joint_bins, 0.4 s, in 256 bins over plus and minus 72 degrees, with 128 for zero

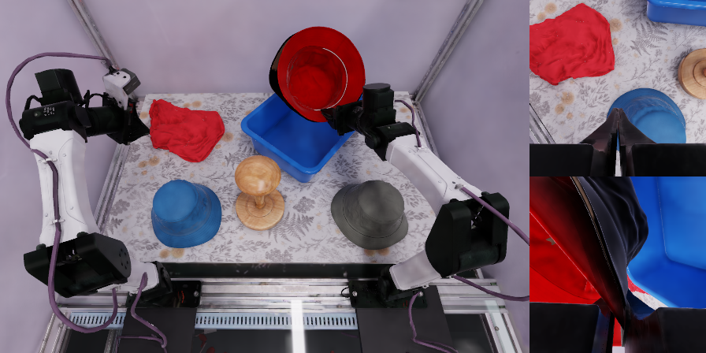R joints 12 90 71 -12 -6 87, 449 -149 249, 82 29 -50, -47 -16 -87, 4. L joints 19 83 94 -63 44 38, 339 321 314, 66 -48 -58, -58 -81 1, 0. Camera -123 12 859, 51 2 -86, 0 -100 -2

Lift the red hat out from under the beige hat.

128 146 150 97 130 126 0 128 128 128 128 128 128 0
